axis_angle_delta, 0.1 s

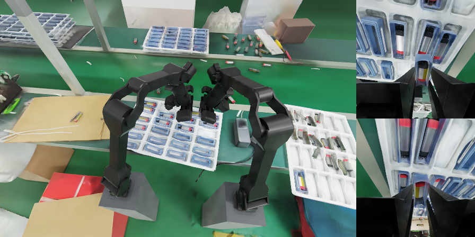R 346 -54 83, -2 37 -93, -100 0 3, 22. L 342 -6 85, -2 -36 -93, 100 0 -2, 23. Camera -121 5 700, 57 6 -82, 10 -99 0

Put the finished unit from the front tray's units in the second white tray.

right position: 0.0 0.0 0.0; gripper: 1.4
left position: 0.0 0.0 0.0; gripper: 3.7
